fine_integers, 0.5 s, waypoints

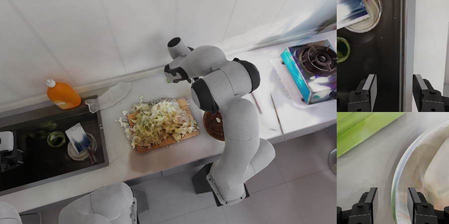R 551 -292 251, -19 -32 -93, -47 -79 38, 30. L 270 560 520, 0 0 -100, -100 0 0, 36. Camera -44 32 1372, 36 -11 -93, -28 -96 0
55095,-29211,25147,26647,-7353,-1460,2991,27011,55969,52000,-22203,22224,90,3617

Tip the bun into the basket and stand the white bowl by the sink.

55222,-29100,25392,26645,-7345,-1455,2981,27001,55962,51999,-22204,22227,77,3636
